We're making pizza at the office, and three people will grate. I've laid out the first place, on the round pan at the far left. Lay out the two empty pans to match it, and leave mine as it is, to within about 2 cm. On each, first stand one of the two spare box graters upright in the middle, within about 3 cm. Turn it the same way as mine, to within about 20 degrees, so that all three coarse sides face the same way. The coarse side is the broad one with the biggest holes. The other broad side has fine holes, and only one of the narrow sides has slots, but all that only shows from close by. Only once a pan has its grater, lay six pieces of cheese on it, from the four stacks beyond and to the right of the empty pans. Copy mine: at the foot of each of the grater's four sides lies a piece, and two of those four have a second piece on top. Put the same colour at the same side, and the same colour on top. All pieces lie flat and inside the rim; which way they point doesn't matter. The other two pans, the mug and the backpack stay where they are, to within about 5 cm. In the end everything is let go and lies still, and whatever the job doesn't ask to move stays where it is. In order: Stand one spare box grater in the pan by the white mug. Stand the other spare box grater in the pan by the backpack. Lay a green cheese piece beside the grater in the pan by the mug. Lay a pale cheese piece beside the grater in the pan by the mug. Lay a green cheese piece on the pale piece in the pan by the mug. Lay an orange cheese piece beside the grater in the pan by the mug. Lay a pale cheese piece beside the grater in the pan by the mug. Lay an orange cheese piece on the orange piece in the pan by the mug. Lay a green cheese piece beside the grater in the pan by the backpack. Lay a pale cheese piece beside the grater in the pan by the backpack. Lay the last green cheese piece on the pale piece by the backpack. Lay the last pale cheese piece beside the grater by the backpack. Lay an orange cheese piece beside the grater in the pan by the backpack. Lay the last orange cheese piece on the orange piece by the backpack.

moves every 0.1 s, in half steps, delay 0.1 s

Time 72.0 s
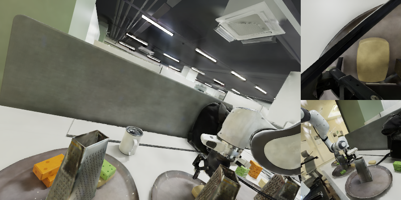C509 R587582354498600501545502411086e641432294

R601406540494536501500
R596424535492536501500
R575444520492530501500
R569456520491530504500
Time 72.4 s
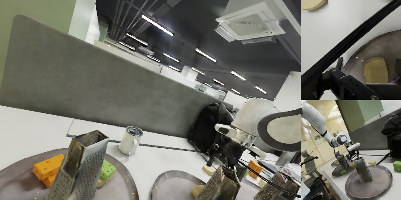C509 R601570363496600502526503403086e648426289

R565460522491532506500
R559462523491530506500
R565464533493532505500
R568464538493534505500
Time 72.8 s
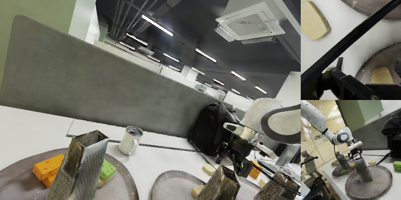C509 R611567368493600502509503400086e653425287

R561468533493532503500
R566472536493534503500
R567474540493538505500
R558478538493534505500
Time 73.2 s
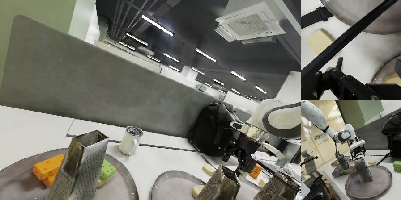C509 R622564375492600504493503400086e656425287

R563482541493536507500
R563488545493538507500
R556492540493534507500
R557498544494536509500
